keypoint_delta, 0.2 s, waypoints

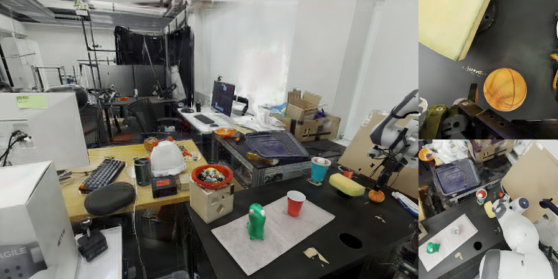R 812 544 835, -14 98 15, 72 0 70, 86. Camera 618, 0 35 94, 100 -1 0

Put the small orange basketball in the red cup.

R501484486509501488509502488
